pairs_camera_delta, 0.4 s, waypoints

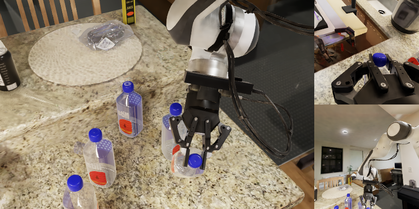R 79 124 709, -16 98 -16, -99 -17 -5, 32. Camera 741, 0 -74 -67

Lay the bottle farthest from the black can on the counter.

position x=-43 y=+60 z=+3 rotation rx=+29.6 ry=-14.5 rz=-9.4 grip=-31
